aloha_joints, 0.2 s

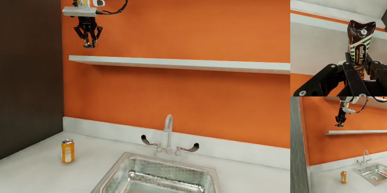R joints 17 3 -6 -89 0 118 -5, 670 136 569, 42 9 -90, -23 97 -1, 25. Camera -87 -352 453, 96 25 -16, 26 -97 5
[0.301, 0.060, -0.105, -1.547, 0.008, 2.060, -0.082, 0.28]

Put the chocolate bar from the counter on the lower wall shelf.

[0.286, 0.167, -0.107, -1.410, 0.043, 2.039, -0.103, 0.00]
